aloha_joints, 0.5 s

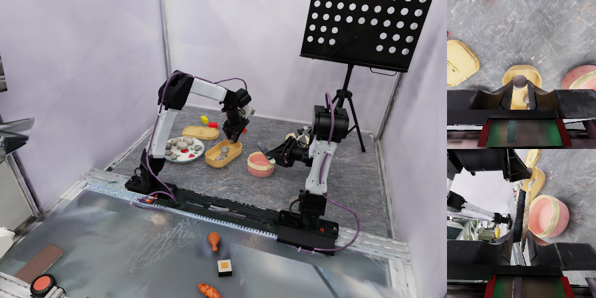R joints 4 92 20 45 -66 42, 246 -118 104, 30 94 -18, 33 -27 -90, 32. L joints -33 115 87 -39 -9 -8, 375 79 68, 40 -8 -91, -38 -92 -8, 32. Camera -778 -256 817, 79 26 -56, 32 -95 0
[-0.584, 2.016, 1.519, -0.685, -0.154, -0.147, 0.38, 0.074, 1.600, 0.351, 0.778, -1.145, 0.728, 0.38]

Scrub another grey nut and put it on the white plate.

[-0.959, 1.587, 1.159, -0.094, -0.618, -0.659, 0.00, 0.074, 1.600, 0.351, 0.778, -1.145, 0.728, 0.00]
